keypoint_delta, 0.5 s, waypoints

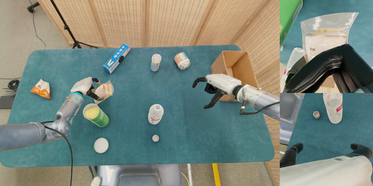R 234 563 212, -53 80 -29, -26 17 95, 90, tips -1 79 136, -7 153 141, -18 81 92, -32 81 77, -46 84 65. L -198 671 277, 66 75 6, -22 12 97, 59, tips 7 84 129, 23 136 148, 26 73 91, 37 79 72, 53 79 64. Camera 798, -1 93 37, 100 1 0

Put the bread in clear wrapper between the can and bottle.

R500500500502499495499501505t500500500i500499500 L638495461466525490459533498i500500500
